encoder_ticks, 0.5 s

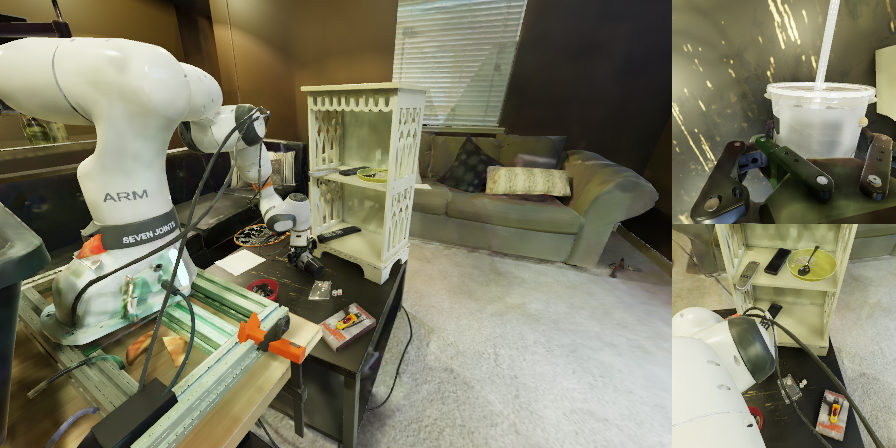R joints 24 90 -10 -70 64 168 69, 623 132 29, 20 13 -97, 95 -28 15, 78. Camera -204 -507 674, 79 45 -41, 49 -87 0
2318,3075,1936,1248,2775,3959,2833,78

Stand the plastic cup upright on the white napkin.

2314,3061,1939,1238,2770,3957,2819,78
